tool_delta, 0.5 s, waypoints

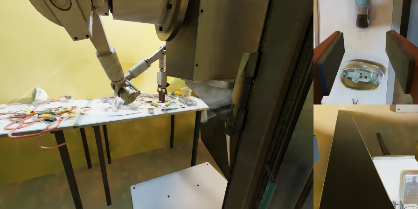R 561 -58 751, -1 100 0, -95 -1 -31, 78. L 32 221 800, 0 100 1, 35 1 -94, 39. Camera 302, 0 30 95, 100 0 0

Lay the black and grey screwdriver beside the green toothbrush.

R500500500 L502498477501500500501
